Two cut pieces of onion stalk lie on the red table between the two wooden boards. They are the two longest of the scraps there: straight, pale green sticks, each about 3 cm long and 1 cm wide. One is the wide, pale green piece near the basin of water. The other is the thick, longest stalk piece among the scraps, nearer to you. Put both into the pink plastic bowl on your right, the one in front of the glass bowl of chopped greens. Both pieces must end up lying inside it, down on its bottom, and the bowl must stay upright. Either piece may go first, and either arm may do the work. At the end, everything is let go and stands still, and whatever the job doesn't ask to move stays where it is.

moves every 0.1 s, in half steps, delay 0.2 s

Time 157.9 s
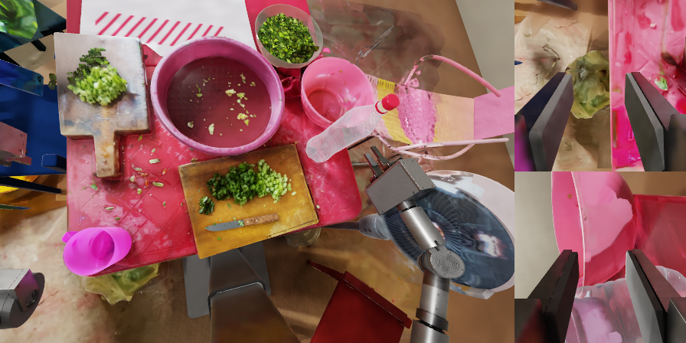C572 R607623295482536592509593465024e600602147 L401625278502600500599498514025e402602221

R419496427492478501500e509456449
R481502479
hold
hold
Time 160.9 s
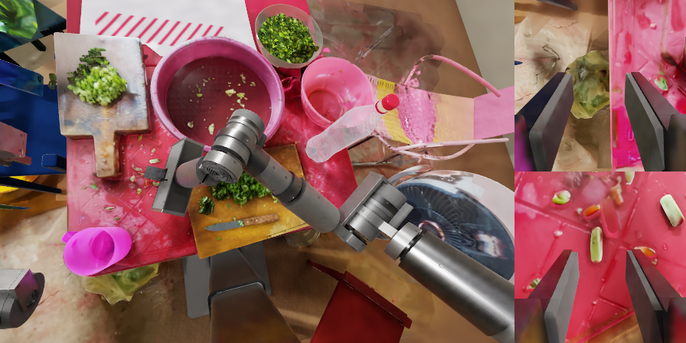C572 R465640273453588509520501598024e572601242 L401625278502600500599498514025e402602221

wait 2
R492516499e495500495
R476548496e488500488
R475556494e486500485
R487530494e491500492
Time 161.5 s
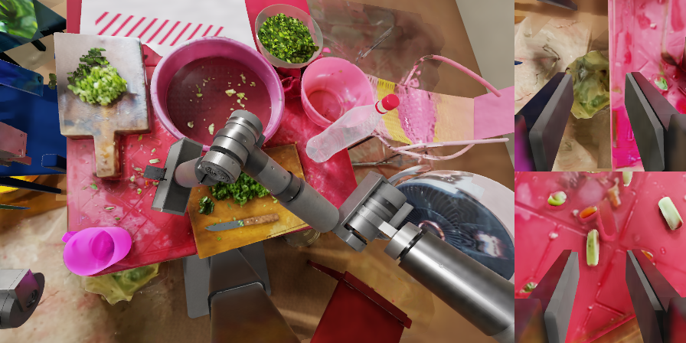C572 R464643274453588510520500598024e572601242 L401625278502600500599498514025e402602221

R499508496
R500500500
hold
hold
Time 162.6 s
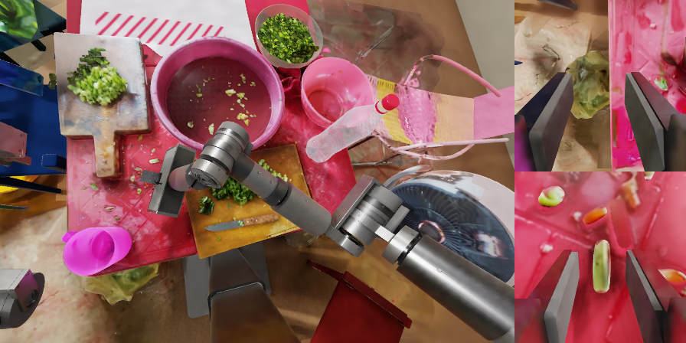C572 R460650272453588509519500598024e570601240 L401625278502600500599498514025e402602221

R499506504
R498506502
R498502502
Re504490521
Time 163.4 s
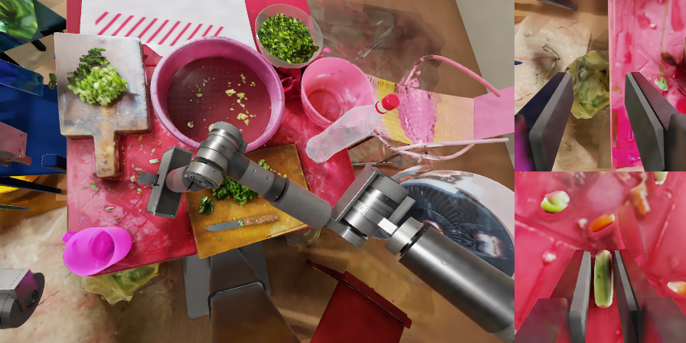C572 R459651272453588509519500598010e571599245 L401625278502600500599498514025e402602221

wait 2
R506490499
R513480498
R513474498
R513474498
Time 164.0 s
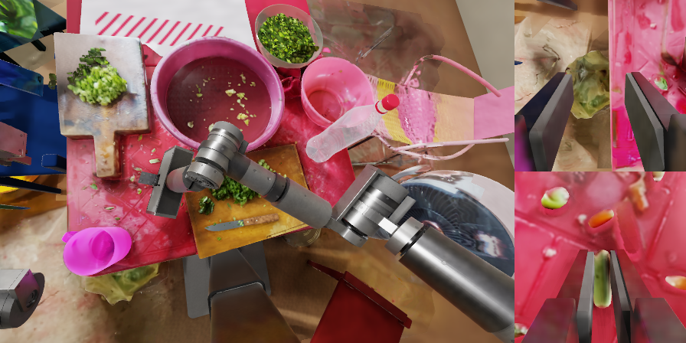C572 R460651272454588509519500598008e571599245 L401625278502600500599498514025e402602221

R513474498e516492527
R514474500e517490529
R517474505
R510482502
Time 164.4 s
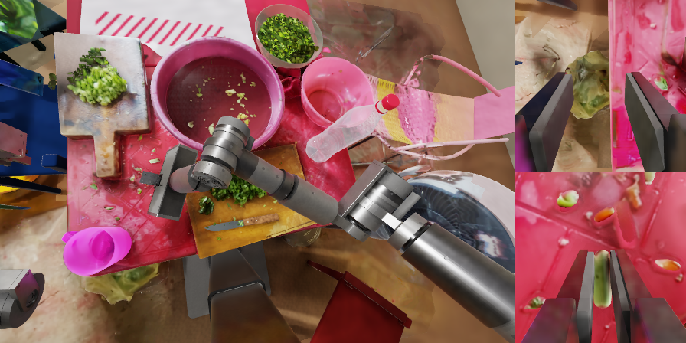C572 R462645271454588509519500598008e573598248 L401625278502600500599498514025e402602221

R504492501
hold
hold
hold
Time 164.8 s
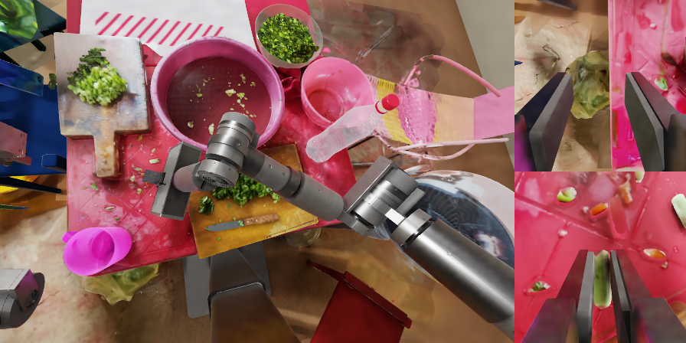C572 R464642271454588509519499598008e575598250 L401625278502600500599498514025e402602221

R510490504500498498500e505496509
R537466508501492494500e521488532
R575438513504484490500e542476560
R613418517507478485500e561462582
R643410518510474479500e572450591
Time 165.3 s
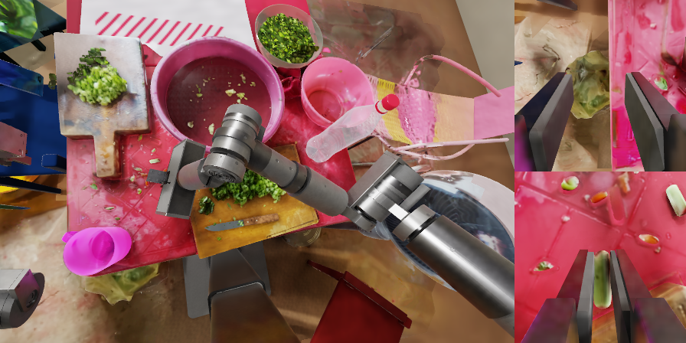C572 R470637271456590507515500599008e578595255 L401625278502600500599498514025e402602221

R657412517514472476500e574442588
R657424517517472474500e570442575
R633442515516478476500e557450558
R585466513511488484500e537466535
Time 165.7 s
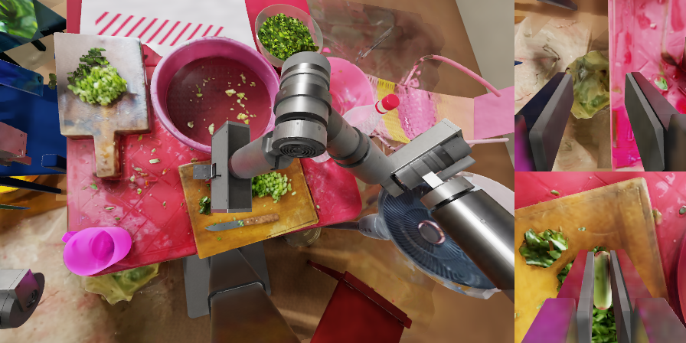C572 R499620272470595505494493600008e591587271 L401625278502600500599498514025e402602221

R533484508505496495500e516484515
R506496503
hold
hold
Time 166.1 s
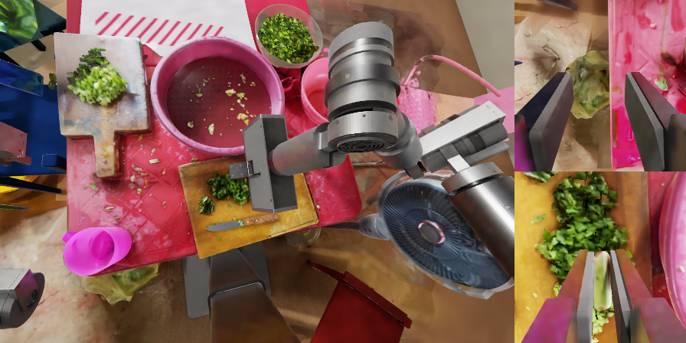C572 R514614273478597509485488598008e598580278 L401625278502600500599498514025e402602221

hold
R523498543498516498500e515496505
R589492641495558491500e558488518
R677482731492602486500e603478528
R631484657495568493500e576484519
R664480642491572492500e583480514
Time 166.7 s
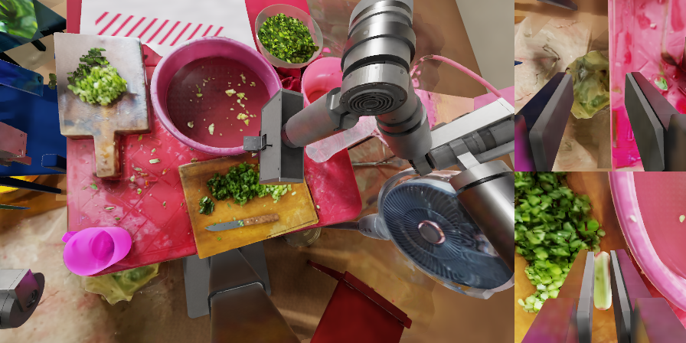C572 R527613292486598512512490599008e605579280 L401625278502600500599498514025e402602221

R715476653488592490500e597474513
R687478617489576494500e586476509
R582490544494532499500e538490502
R519496509498508500500
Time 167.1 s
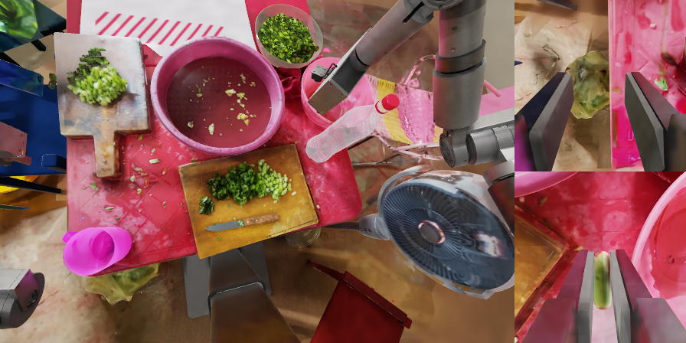C572 R564609324499600509565494576008e622575283 L401625278502600500599498514025e402602221

hold
hold
hold
hold
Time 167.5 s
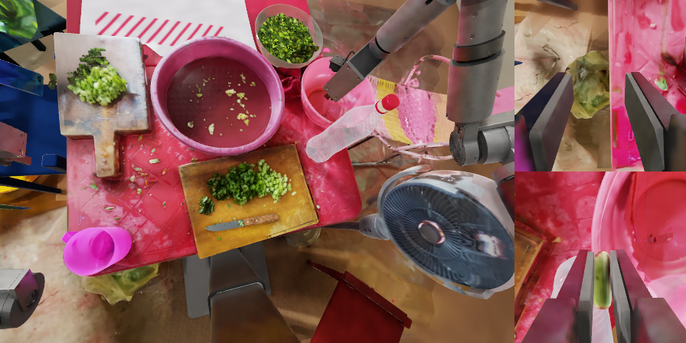C572 R570608327500600508571495570008e626574283 L401625278502600500599498514025e402602221

R501508506e502504498
R504526523497508504500e499506496
R511552544491516507500e497510495
R522578559487522506500e493512495
R536598561485526504500e491514492
R548614553486526502500e489514492
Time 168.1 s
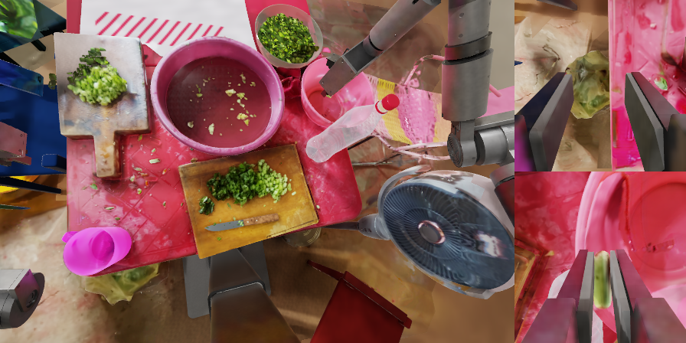C572 R572615334497600504577499564008e625575283 L401625278502600500599498514025e402602221

R558620540486526498500e491514492
R561612525487522496500e491512492
R553590513489516496500e493510495
R534556504494510497500e495508495
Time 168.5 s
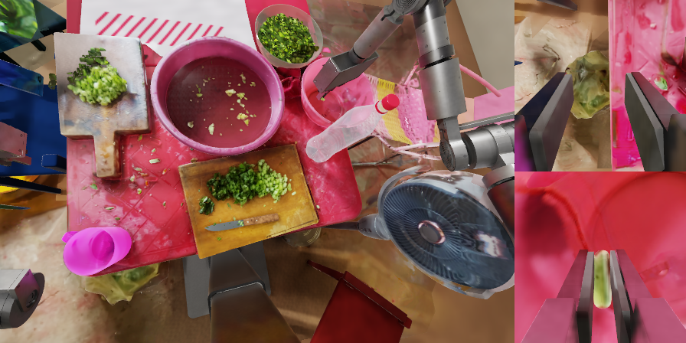C572 R582638345497600496587505549008e624577281 L401625278502600500599498514025e402602221

R513522498e499506496
R502506498
hold
hold
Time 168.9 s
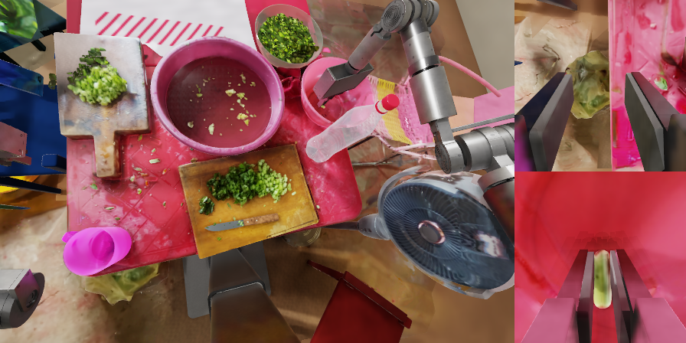C572 R588648346498600492590505543008e623579280 L401625278502600500599498514025e402602221

hold
R500500500500500500517
R500500500500500500517
R500500500500500500506
hold
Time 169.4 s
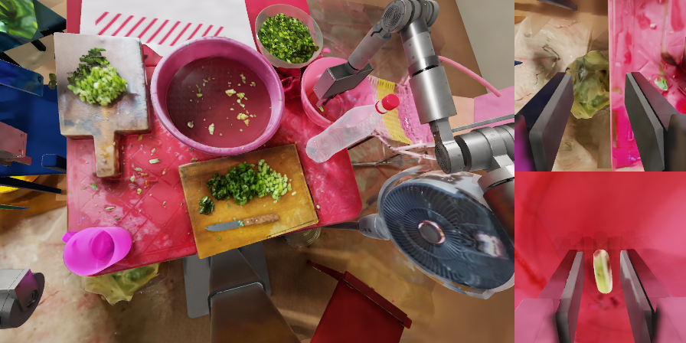C572 R588648346498600492590505543021e623579280 L401625278502600500599498514025e402602221

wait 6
R492490499500498502500e500498502
R474460496504492503500e501494504
R455424488508486503500e505492505
R443396478510480504500e507486507
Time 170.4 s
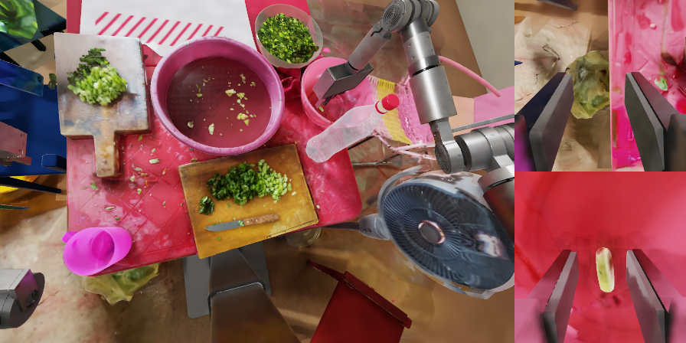C572 R587646346498600492589505544024e623578281 L401625278502600500599498514025e402602221

R441384466512476502500e507484509
R448384450514474498500e509484510
R459394442515474496500e511486508
R476412441515476494500e509486508
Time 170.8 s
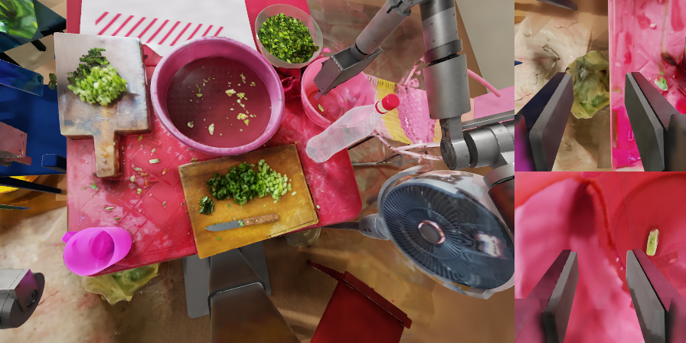C572 R575625339496600499581504558024e624576282 L401625278502600500599498514025e402602221

R486434451511482496500e507490505
R495462471507488497500e504492503
R498484489e502496502
R500496498
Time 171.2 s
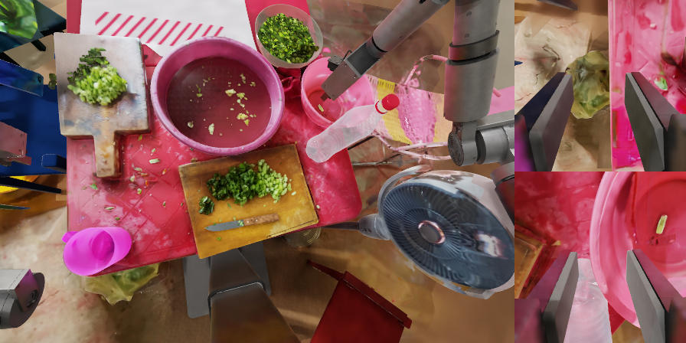C572 R570609328499600506572496570024e625574283 L401625278502600500599498514025e402602221

hold
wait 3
L505500505500506500500e500498502
L527504519502524500500e501494508
L555508536502546500500e503490517
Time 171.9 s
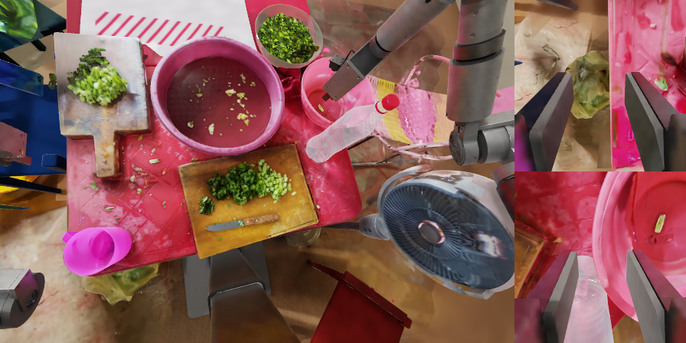C572 R570608327499600507571495570024e625573283 L401625278502600501599498513025e402602221

L581512546504564501500e506486523
L603516550504578503500e507482530
L620524543503588505500e509478532
L626528534501592504500e510478534
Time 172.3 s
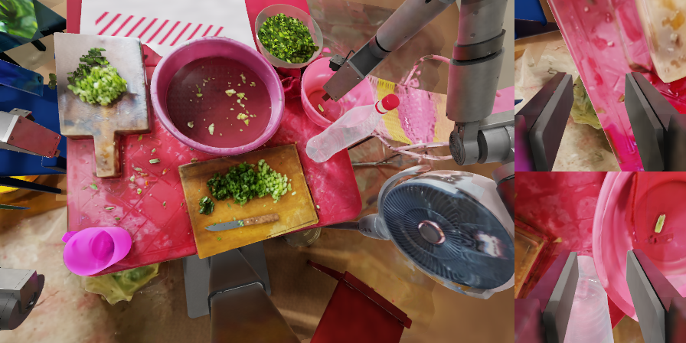C572 R570608327499600507571495570024e625573283 L414627286502600502597499475025e403600224

L625534519499592504500e515478533
L617538506499586504500e515478531
L602540495497576504500e512480526
L581538488497564504500e510482522
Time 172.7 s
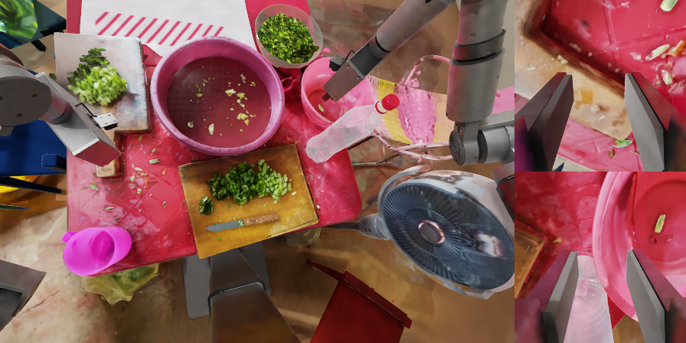C572 R570608327499600507571495570024e625573283 L441634292502600502560501420025e405596231

L559528488497548504500e509486518
L534518492498528502500e506492511
L513506498500510502500e503496505
hold
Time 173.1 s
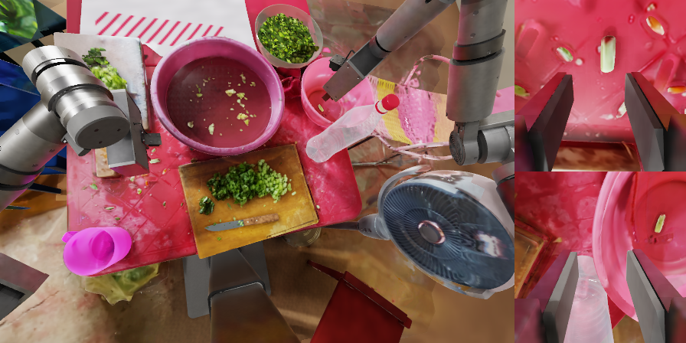C572 R570608327499600507571495570024e625573283 L456641290501600500522500402025e407593235

hold
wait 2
L500516498e497506493
L499546494e495518483
L497552491e494520479
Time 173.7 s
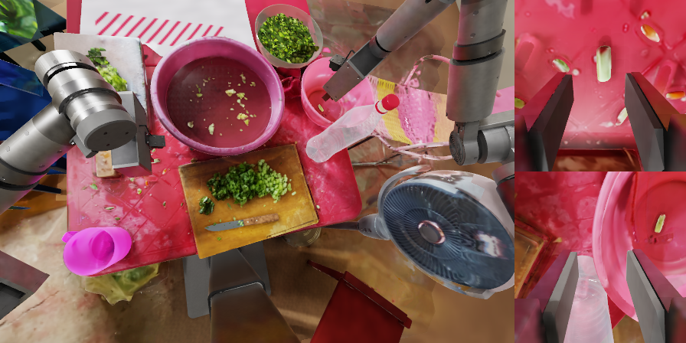C572 R570608327499600507571495570024e625573283 L458641290500600500519500402025e408593235

L497532491e496512487
L498508498
hold
hold
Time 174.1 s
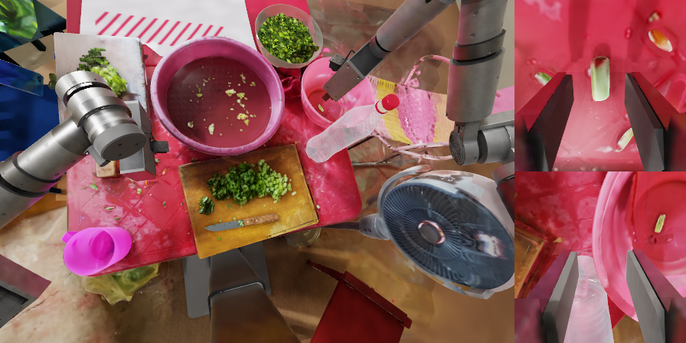C572 R570608327499600507571495570024e625573283 L458648289500600500519500402025e407595233

hold
L496508497
L494512497
L496516497
L498518498e513516484
L498514498e517518485
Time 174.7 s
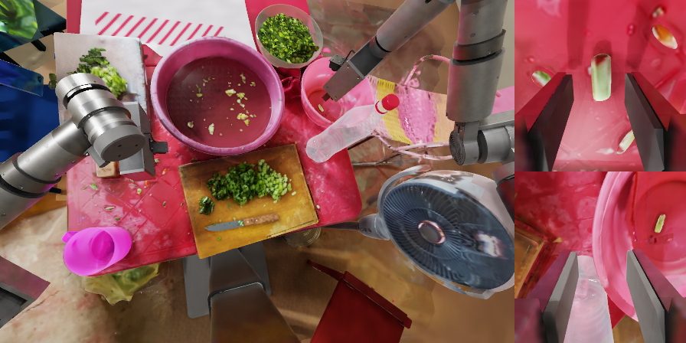C572 R570608327499600507571495570024e625573283 L457649289501600500519500402025e407596232

L505510497
L502506498
L500506500
L500504500500498500482
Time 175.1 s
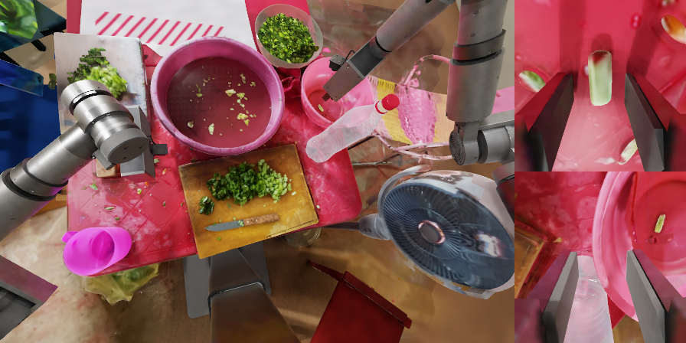C572 R570608327499600507571495570024e625573283 L456652289500600500519500402025e408598230

L500502500500498500482
L500500500500500500494
hold
hold
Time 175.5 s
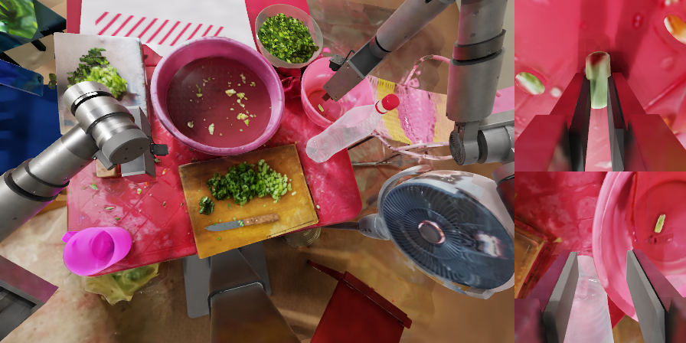C572 R570608327499600507571495570024e625573283 L456653289500600500519500402007e408598230

hold
L500488500
L500476500
L502470502e512500502
L502470502e514500502
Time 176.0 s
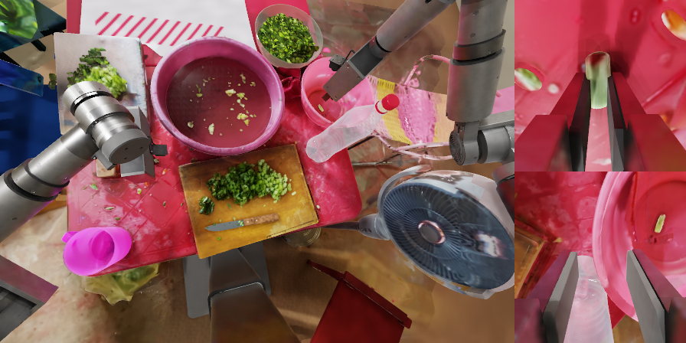C572 R570608327499600507571495570024e625573283 L456652288499600500519500402007e409598230

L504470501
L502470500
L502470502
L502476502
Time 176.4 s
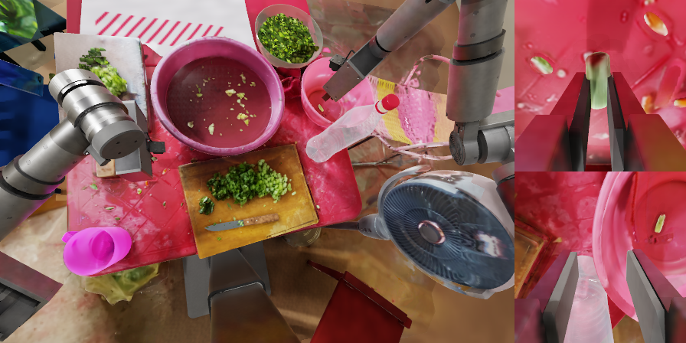C572 R570608327499600507571495570024e625573283 L456646288499600499519500402006e410598231

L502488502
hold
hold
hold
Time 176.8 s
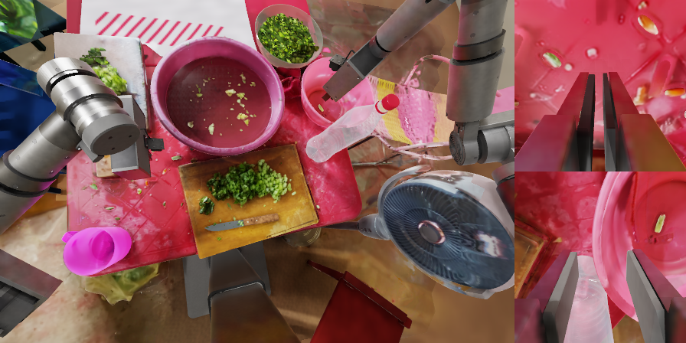C572 R570608327499600507571495570024e625573283 L456643288499600500519500402004e411596232

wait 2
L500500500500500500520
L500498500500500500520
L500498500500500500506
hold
